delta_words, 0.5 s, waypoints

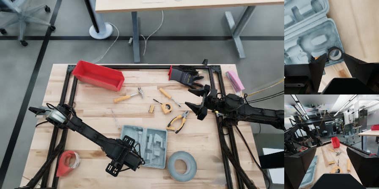R 214 805 371, -94 -5 33, 31 25 92, 80. L -115 975 113, 2 100 0, -47 0 -88, 48. Camera 1014, -1 90 43, 100 2 0

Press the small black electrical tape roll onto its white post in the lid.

R right 0 L right 1 down 6 away 2 close 18
